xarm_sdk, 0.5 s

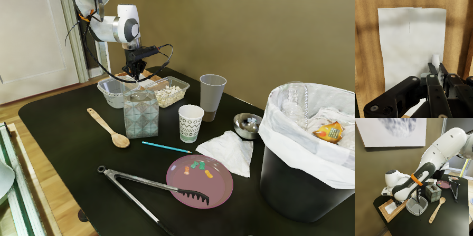R 641 413 28, 8 1 -100, -99 -7 -8, 9. Camera 119 -484 504, 56 61 -57, 76 -65 5
arm.set_servo_cartesian([640.9, 413.1, 27.6, -175.2, 0.2, -86.2])
arm.set_gripper_position(85)

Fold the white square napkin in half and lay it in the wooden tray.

arm.set_servo_cartesian([640.7, 414.5, 28.9, -175.3, 0.2, -86.2])
arm.set_gripper_position(0)
